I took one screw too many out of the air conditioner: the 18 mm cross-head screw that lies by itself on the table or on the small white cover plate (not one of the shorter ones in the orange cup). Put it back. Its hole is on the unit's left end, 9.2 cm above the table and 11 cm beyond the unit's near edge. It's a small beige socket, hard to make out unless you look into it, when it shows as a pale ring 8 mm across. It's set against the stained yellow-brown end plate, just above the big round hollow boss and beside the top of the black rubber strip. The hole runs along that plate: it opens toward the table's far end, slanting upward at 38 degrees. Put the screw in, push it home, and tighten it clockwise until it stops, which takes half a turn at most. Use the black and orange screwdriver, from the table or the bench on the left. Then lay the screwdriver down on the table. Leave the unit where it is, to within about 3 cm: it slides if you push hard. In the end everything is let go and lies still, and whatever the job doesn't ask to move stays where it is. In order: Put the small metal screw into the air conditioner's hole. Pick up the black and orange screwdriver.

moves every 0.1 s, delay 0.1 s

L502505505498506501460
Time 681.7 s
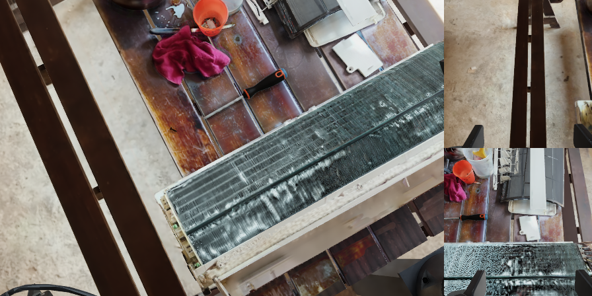C578 R588677326479589541588499548088 L427672236474586543587501550087

L505511510497511503460
L508520518495520505460
L510526523493524506460
L512531528491530507468
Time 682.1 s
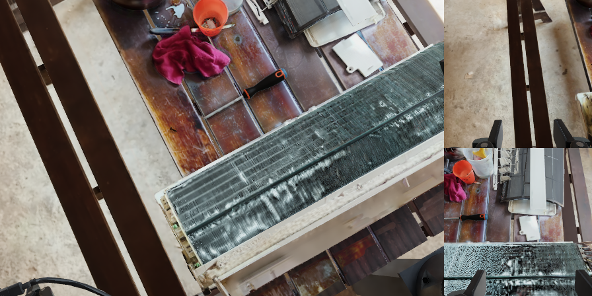C578 R588677326479589541588499548088 L429678242479588543595508530044

L514533529491532508477
L514533530491533508493
L514533530491533508500
L513533530491533508500
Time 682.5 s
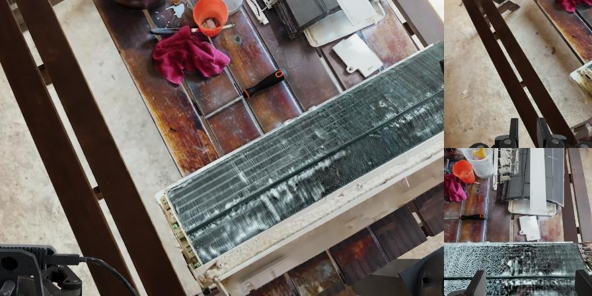C578 R588677326479589541588499548088 L434690253487591539598519488021

L513534529491533508500
L513534529491533508500
L514534530490533508500
L514533530491533508500
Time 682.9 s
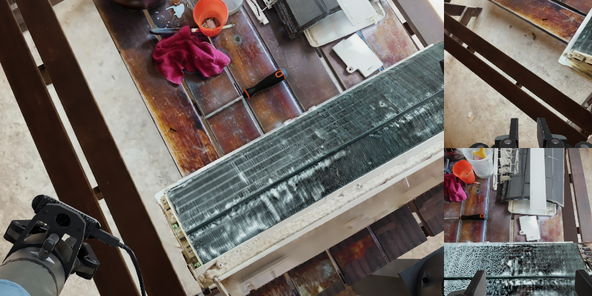C578 R588677326479589541588499548088 L439702264493594532581524447021

L513532530491533508500
L513532530491533508500
L513532530491533508500
L513532530491533508500
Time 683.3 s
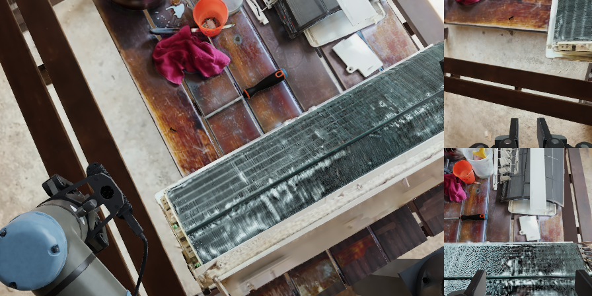C578 R588677326479589541588499548088 L443715275496597522549522416021

L512532530491533508500
L513533531491533508500
L513534531491533508500
L514541534492531508500
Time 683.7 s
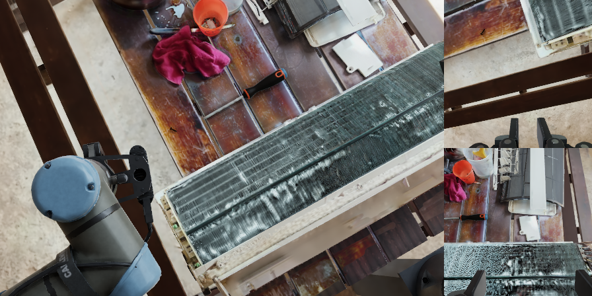C578 R588677326479589541588499548088 L448727286494599513508513401021

L515549536492529508500
L515554536494523506500
L514553534495518504500
L512547528497512503500
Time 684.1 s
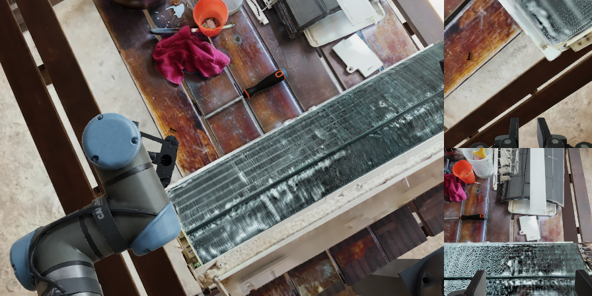C578 R588677326479589541588499548088 L453746299489599507476504403021

L510541525497510503500
L508531519498507502500
L506525516498506501500
L503513508499503501500
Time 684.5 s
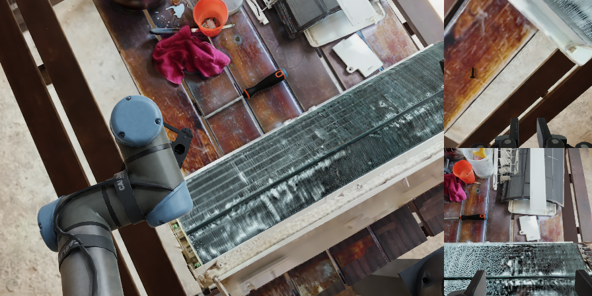C578 R588677326479589541588499548088 L456759306487599505466500406021

L501505504
hold
hold
hold
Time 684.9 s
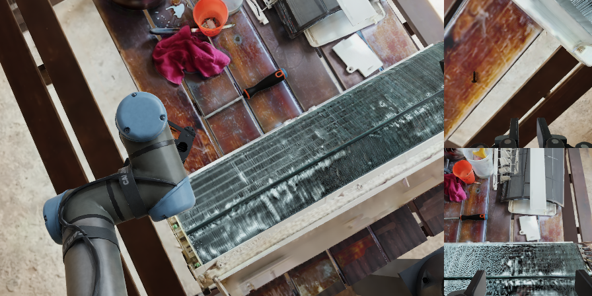C578 R588677326479589541588499548088 L456760307487599505465500406021

hold
L506504509500502500500
L512508518500503500500
L521513530500505500500
L525514536500506500500
L524519533500506500500
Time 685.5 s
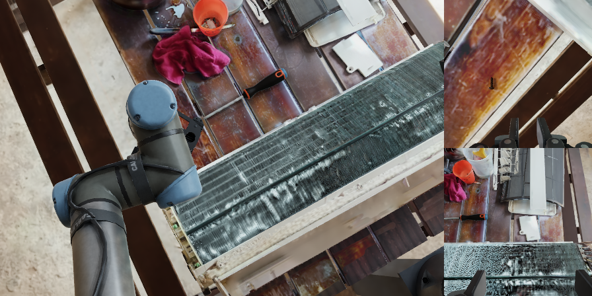C578 R588677326479589541588499548088 L462764317487599505460500408021

L519522526500505500500
L510523513
L504520506
L500512500
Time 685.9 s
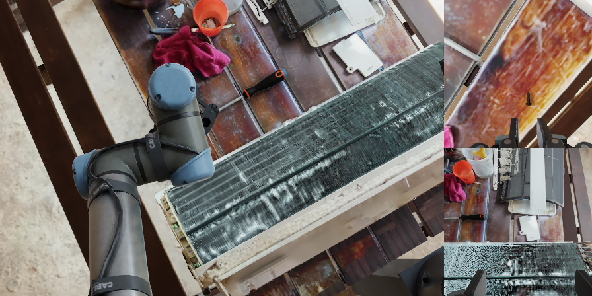C578 R588677326479589541588499548088 L467771324487599506456500410021

L500506498
L500501498
hold
hold
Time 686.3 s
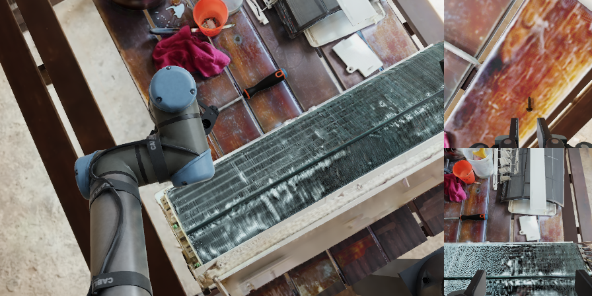C578 R588677326479589541588499548088 L467773323487599506456500410021

hold
L500502499
L500504499
L501505499
L501505499
L501504498
L501504498
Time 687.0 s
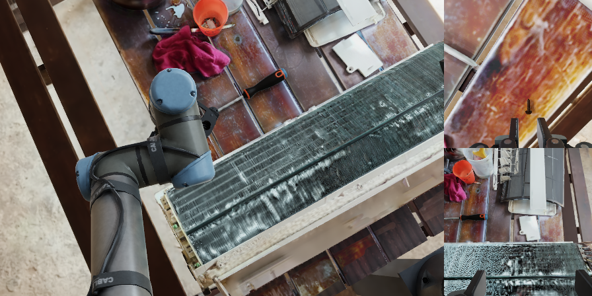C578 R588677326479589541588499548088 L467774323487599506456500410021

L501505498
L501504499
L501504499
L501504499
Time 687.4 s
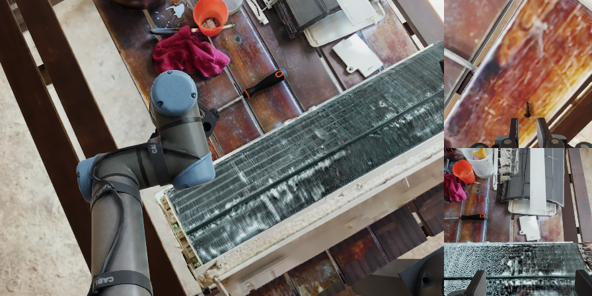C578 R588677326479589541588499548088 L467775323487599506456500410021

L501504499
L501504499
L501504500
L501504500
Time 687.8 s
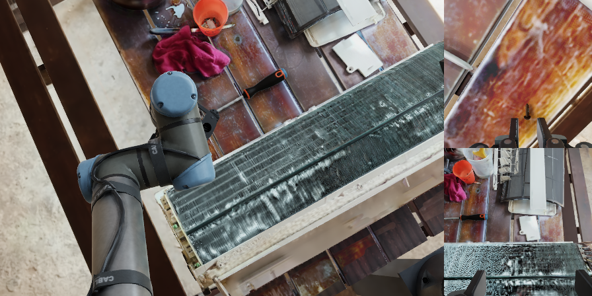C578 R588677326479589541588499548088 L467776323487599506456500410021

L501504500
L501504500
L501504499
L501504499
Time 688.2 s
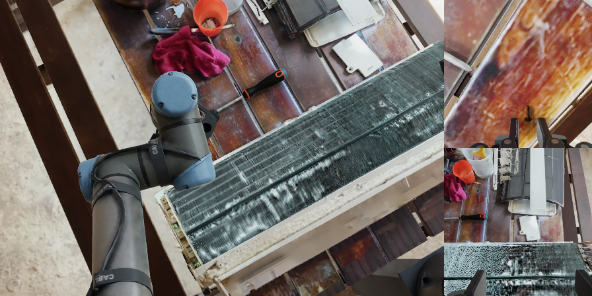C578 R588677326479589541588499548088 L467777323487599506456500410021

L501503499
L501502500
hold
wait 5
L500500500500499500478
